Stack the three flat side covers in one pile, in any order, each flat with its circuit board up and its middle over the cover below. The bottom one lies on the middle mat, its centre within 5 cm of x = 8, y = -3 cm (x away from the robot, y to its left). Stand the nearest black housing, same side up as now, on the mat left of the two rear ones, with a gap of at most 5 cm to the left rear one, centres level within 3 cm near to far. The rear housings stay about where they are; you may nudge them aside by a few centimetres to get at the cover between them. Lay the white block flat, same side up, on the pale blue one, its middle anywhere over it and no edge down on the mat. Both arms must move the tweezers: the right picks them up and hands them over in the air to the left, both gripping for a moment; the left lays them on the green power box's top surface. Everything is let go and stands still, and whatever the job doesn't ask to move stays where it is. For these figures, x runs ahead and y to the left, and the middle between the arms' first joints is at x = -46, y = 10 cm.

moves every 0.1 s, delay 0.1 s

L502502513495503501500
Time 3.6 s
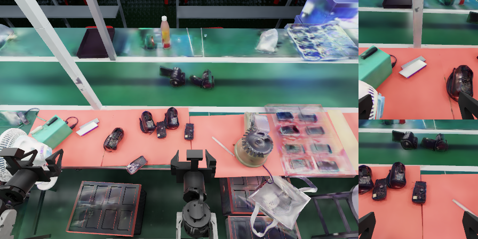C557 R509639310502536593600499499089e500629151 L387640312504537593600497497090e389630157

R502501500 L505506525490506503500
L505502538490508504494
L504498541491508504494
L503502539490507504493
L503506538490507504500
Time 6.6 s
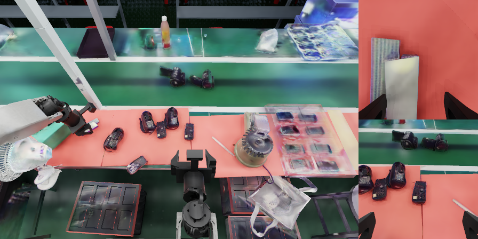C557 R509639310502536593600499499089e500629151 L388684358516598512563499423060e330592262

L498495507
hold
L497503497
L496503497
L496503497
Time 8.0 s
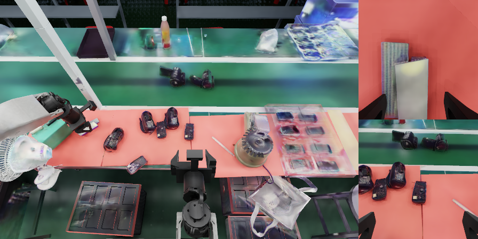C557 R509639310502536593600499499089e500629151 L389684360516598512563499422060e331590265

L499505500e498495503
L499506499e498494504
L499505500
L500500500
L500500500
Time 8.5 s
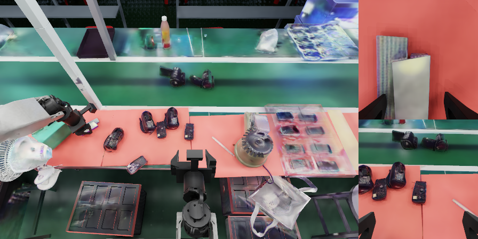C557 R509639310502536593600499499089e500629151 L388686359515598512563499423060e331589265

hold
hold
L500499501500500500462
L500499501500500500462
L500499501500500500477
L501499500500500500489
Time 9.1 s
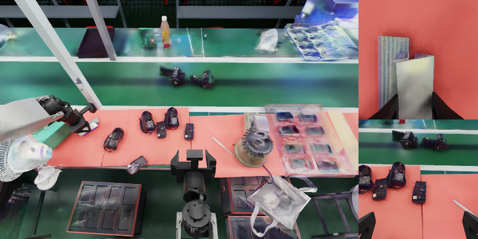C557 R509639310502536593600499499089e500629151 L388686359515598512563500423034e331589266

L500499499500500500489e498492505
L500499500500500500489e498491506
L500496499
L500492501
L501485500
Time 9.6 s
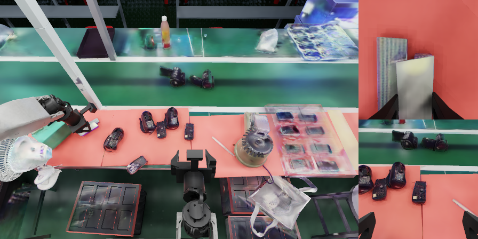C557 R509639310502536593600499499089e500629151 L389685359516598512563500422034e330586267

L497478500
L495484501e491485503
L495490504e495488505
L497494506
L499496504
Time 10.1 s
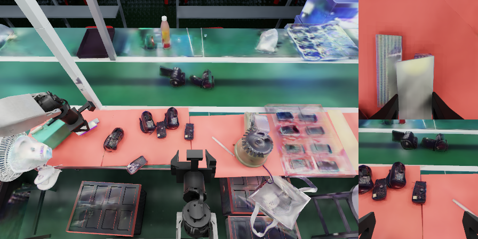C557 R509639310502536593600499499089e500629151 L389680358516598511563499423034e328584267

L499499502
hold
L499499501
L499498502
L499498502
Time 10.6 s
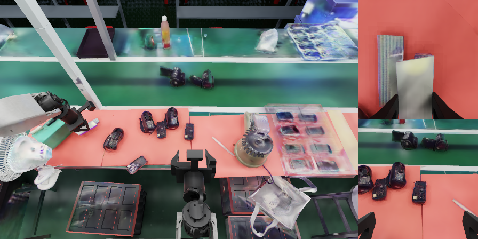C557 R509639310502536593600499499089e500629151 L389680358515598511563499422034e328583267

hold
hold
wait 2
L499498510500502500490
L499495520500504500490
L498497526501505500490
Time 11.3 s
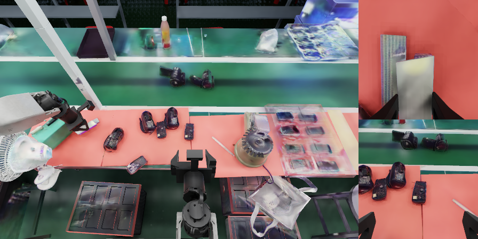C557 R509639310502536593600499499089e500629151 L386681359515598509562498421034e329582269

L505498525502506499490
L508504514501505499490
L506508505
L505509501
L503510499
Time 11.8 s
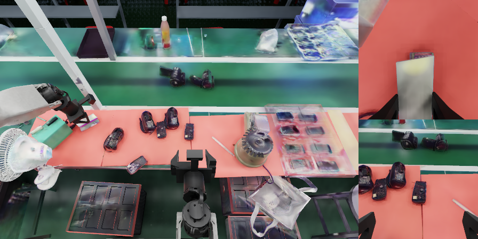C557 R509639310502536593600499499089e500629151 L387681368517598512557500418034e334581274

L503508498499501500514
L504506497499501500509
L504502498500501500510
L504500499
L503496498500500500507
